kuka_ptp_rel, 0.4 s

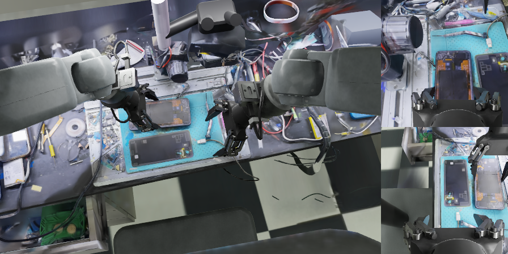R joints 70 47 -128 115 71 -10 -30, 376 -104 92, -1 47 -88, 100 2 0, 89. L joints 137 67 -73 -86 -66 15 30, 486 13 22, 2 -43 -90, -100 7 -5, 77. Camera 114 -9 958, 32 -6 -94, -17 -98 0

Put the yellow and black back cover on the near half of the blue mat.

R: PTP_REL {A1 -0.16, A2 -0.22, A3 0.25, A4 -0.01, A5 -0.19, A6 -0.26, A7 -0.11}
R: GRIP(89.4)
L: PTP_REL {A1 0.41, A2 0.12, A3 0.01, A4 0.26, A5 0.13, A6 -0.12, A7 -0.22}
L: GRIP(36.3)
